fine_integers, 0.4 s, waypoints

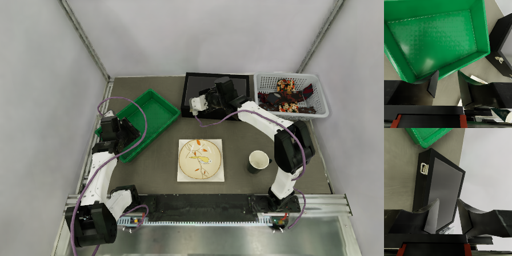R 447 -28 188, 55 59 -58, 64 14 75, 48. L 282 312 138, 72 4 -69, 43 -81 40, 49. Camera -147 12 958, 49 3 -87, 0 -100 -4
44738,-2842,18774,14239,22401,13386,4778,28177,31180,13825,25750,8594,11160,4908

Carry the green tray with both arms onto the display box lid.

37925,13278,10872,9757,28100,11166,4772,26157,45639,11479,27507,13178,13702,4998
